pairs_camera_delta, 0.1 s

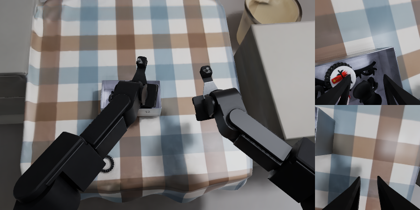R 136 10 890, -15 10 98, 97 -20 16, 28. L -38 -32 954, 20 0 98, 97 13 -19, 53. Camera 916, 7 -39 -92

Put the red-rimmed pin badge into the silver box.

R: position x=+0 y=+0 z=+0 grip=+1 | L: position x=-1 y=-7 z=-15 rotation rx=+0.0 ry=-0.4 rz=-0.3 grip=+1
